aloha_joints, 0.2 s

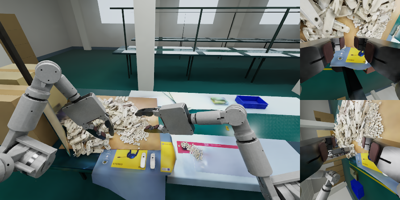R joints 142 -76 -109 -92 64 79 65, 582 41 163, 43 77 -47, -23 -40 -88, 101. L joints -141 -83 116 -99 -51 122 -67, 558 248 75, 7 -32 -94, 22 -92 33, 43. Torso joints 172. Base. Camera 57 -1 662, 83 0 -55, 0 -100 0
[-2.454, -1.448, 2.027, -1.734, -0.896, 2.126, -1.169, 0.42, 2.471, -1.335, -1.905, -1.602, 1.117, 1.379, 1.139, 1.00, 0.172, 0.000, 0.000, 0.000]

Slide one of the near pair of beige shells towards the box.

[-2.430, -1.442, 2.021, -1.736, -0.887, 2.103, -1.157, 0.45, 2.471, -1.335, -1.905, -1.602, 1.117, 1.379, 1.139, 1.00, 0.172, 0.000, 0.000, 0.000]
